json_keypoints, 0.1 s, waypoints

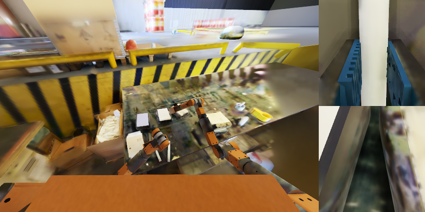R 669 -130 93, 55 27 -79, 43 -90 0, 88. L 332 35 13, 9 4 -99, 42 -91 0, 14. Base. Camera 59 -1 703, 74 1 -67, 0 -100 -2
{"right": {"points": [604.1, -161.9, 188.3, 646.1, -81.3, 93.2, 692.9, -178.6, 92.7]}, "left": {"points": [321.2, 30.0, 132.4, 339.4, 19.5, 13.0, 324.9, 50.7, 13.0]}, "base": [0.0, 0.0, 0.000]}

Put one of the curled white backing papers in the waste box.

{"right": {"points": [603.5, -161.4, 188.1, 646.6, -81.1, 93.2, 692.2, -178.7, 92.6]}, "left": {"points": [320.6, 30.6, 132.4, 338.6, 21.1, 13.1, 325.7, 49.1, 12.9]}, "base": [-0.1, 0.0, 0.000]}
